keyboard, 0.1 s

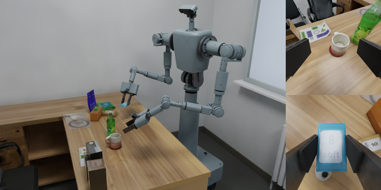R -148 794 1974, -25 85 -47, -88 0 47, 48. L -105 768 1479, -81 57 13, 16 0 99, 88. Base. Camera 934, 0 34 94, 100 0 0

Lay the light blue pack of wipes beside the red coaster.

R> x5 B 2 4 0.2
